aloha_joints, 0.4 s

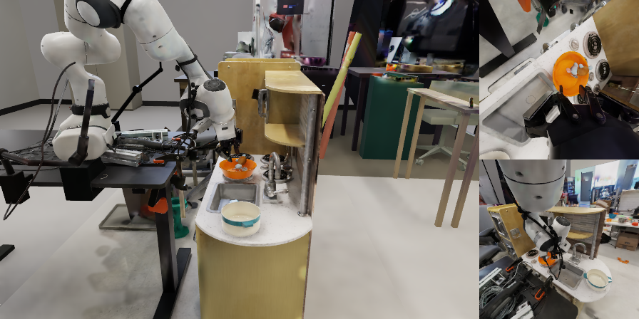R joints -52 51 41 -130 -13 169 25, 530 43 125, 12 47 -87, 54 71 46, 45. Camera 664 -1162 564, -8 93 -35, 100 9 0
[-0.907, 0.897, 0.716, -2.266, -0.226, 2.946, 0.433, 0.51]

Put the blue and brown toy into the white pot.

[-0.847, 0.841, 0.737, -2.359, -0.018, 3.109, 0.694, 0.50]
